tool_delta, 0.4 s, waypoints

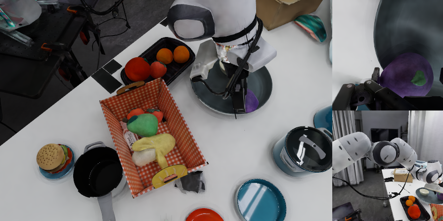R 211 532 312, 32 92 -23, 27 14 95, 88. Camera 577, -2 89 46, 100 2 0

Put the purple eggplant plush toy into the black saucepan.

R495497502499500501496
